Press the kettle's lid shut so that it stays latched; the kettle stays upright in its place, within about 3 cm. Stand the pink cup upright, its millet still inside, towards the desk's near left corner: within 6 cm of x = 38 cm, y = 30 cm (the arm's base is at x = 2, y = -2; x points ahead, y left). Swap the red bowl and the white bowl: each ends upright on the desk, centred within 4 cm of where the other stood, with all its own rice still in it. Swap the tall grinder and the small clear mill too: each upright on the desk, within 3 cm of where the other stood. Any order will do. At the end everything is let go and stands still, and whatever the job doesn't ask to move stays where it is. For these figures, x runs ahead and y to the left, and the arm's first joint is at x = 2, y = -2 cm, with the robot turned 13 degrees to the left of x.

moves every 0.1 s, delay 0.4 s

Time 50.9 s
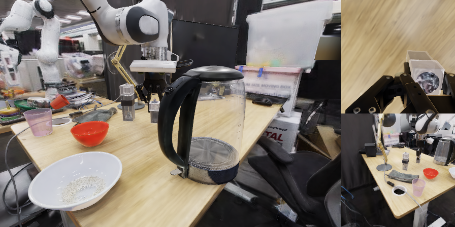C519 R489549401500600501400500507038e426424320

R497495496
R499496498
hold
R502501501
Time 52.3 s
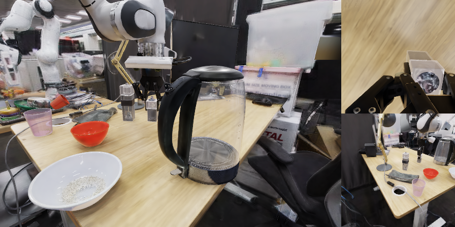C519 R487547398500600501400500509038e424421318

hold
hold
R501499501
R501499501
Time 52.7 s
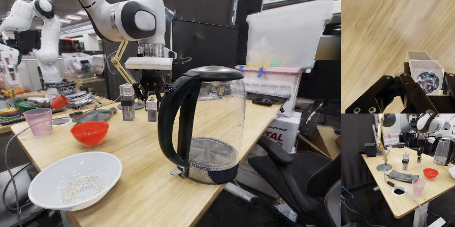C519 R487548399500600501400500509038e424421318

R496499501
R490498501
R473498501
R458498500
R440500498500501500490
R428501495500502500490
R433505492
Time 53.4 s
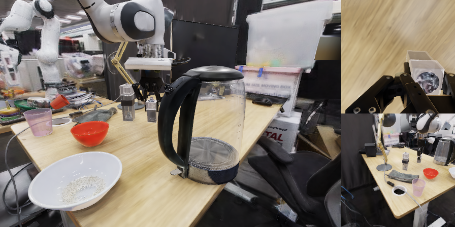C519 R486548399500600500400500509038e423421318

R442510490
R464513488
R481514488
R493510490
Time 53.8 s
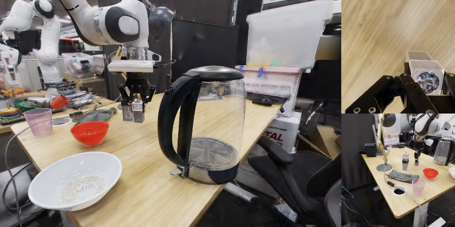C519 R471551402500600500400500509038e419419319

R498507492
R499505495500501500528
R500504496500501500528
R500503496500501500528
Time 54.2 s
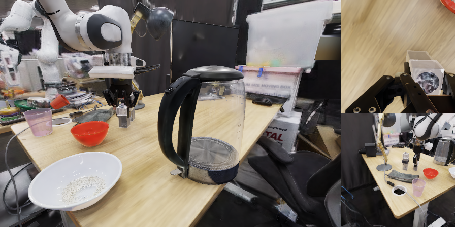C519 R459555401500600500400500510038e415418319

R500502496500501501520
R499502496500501501511
R499502496
R499502496
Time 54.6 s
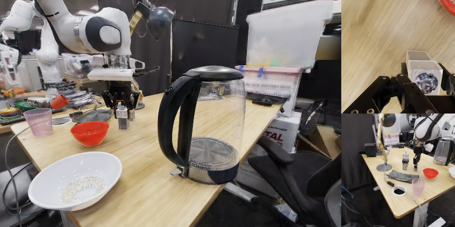C519 R459556400501600500400501510050e415418319

R499502496
R499501497
hold
hold
